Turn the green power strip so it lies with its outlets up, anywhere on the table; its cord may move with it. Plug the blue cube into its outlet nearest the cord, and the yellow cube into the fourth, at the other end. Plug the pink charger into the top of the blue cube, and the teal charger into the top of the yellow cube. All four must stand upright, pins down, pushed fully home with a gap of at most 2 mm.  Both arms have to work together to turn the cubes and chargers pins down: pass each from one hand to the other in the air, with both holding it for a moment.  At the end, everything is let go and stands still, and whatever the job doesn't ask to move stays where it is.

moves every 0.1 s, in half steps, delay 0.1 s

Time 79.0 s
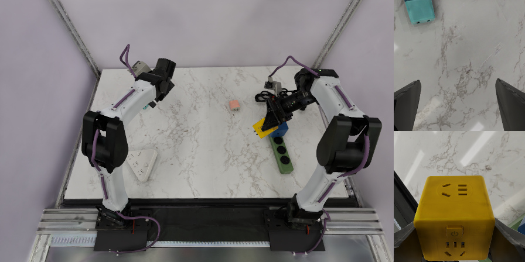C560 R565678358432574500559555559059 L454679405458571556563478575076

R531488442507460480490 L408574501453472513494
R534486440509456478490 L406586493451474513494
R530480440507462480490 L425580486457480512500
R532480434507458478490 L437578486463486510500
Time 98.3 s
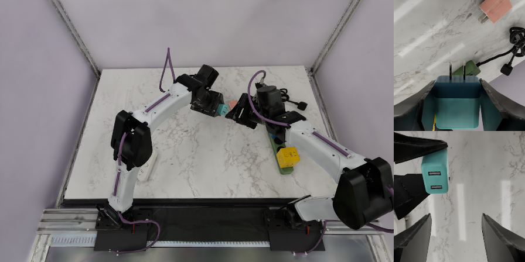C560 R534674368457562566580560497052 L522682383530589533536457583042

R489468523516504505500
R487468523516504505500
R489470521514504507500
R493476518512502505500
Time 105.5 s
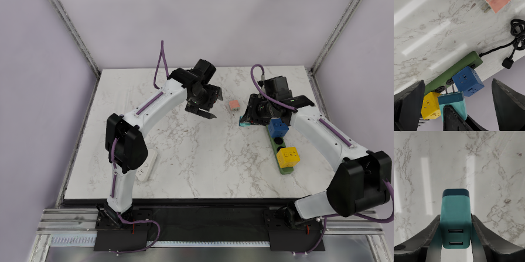C560 R547676365466580550592539500027 L518672378529590532537459583068

R570496428477488479490 L498486498
R571496424475488479490
R571496418475486477490 L500508500
R587492415472486472490 L502510500
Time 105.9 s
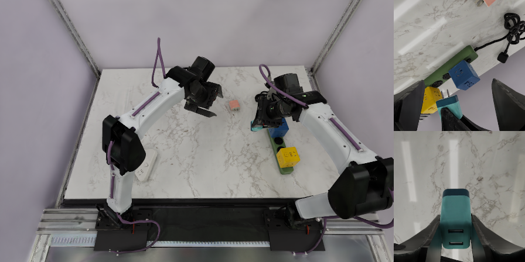C560 R557675359472586542595530502027 L518669378530589534536456582068

R572494426477490479490 L502510500
R574494424475490477490 L502510500
R579496418473488474490 L500510500
R591492413472488470490 L500510502
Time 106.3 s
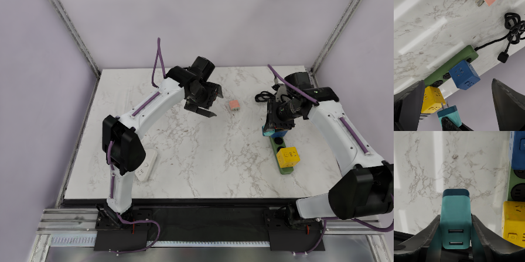C560 R566673353478591534597522505027 L518669378531589534536457582068

R574494426475490475490 L500510502
R574494424475490475490 L500510500
R572494426475490475490 L502510500
R576494426475490475490 L502510500
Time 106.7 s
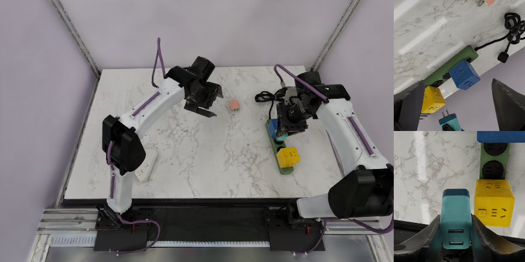C560 R576672347486595526599512508027 L518669378531589534536457582068

R568494432477492477490 L500508500
R554506437481494481490 L500508502
R541514444485496485490 L500508502
R535520450487500487490 L500508500
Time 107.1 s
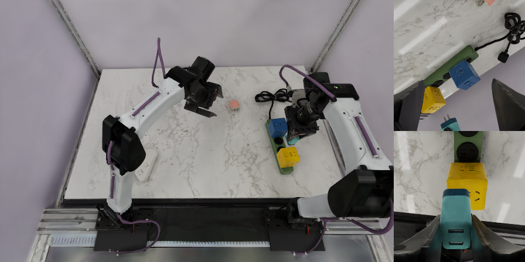C560 R585671344494597522599504511027 L518669378531589533536457582068

R531528450485500489490 L500508500
R523526455484502493490 L500506500
R516528461484502495490 L500506500
R512528463486502495490 L500504500
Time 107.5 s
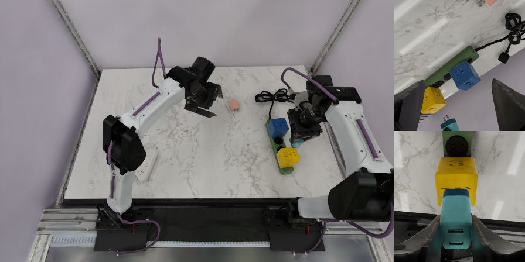C560 R588673342497598521599501512027 L518669378530589533537457582068

R510532461486504497490
R508534458486504497490
R508528460486504497490
R508520464488504497490
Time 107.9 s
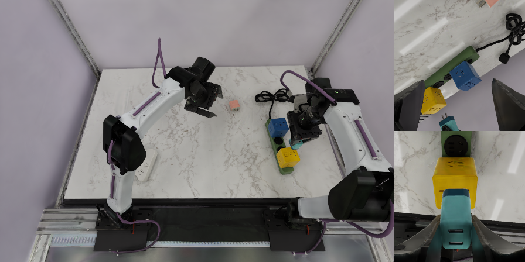C560 R588676341497598519599501512027 L518669378530589533537457583068

R508514464488504497490
R508514464488504497490
R508514462488504497490
R508514462488504497490
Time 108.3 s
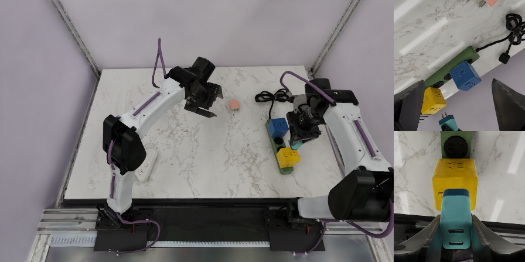C560 R588676341497598519599501512027 L518669378530589533537457583068

R508510466488504497490
R505506474490502497490
R503502482494502498490
R501502488
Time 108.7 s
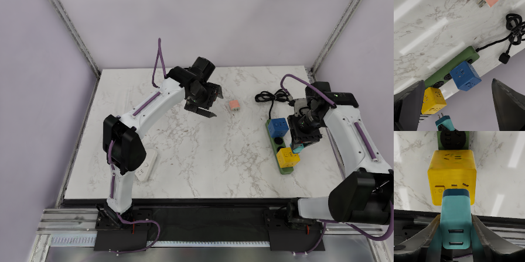C560 R589677338498599516599500511027 L518669378530589533537457583068

R498500492
hold
hold
hold
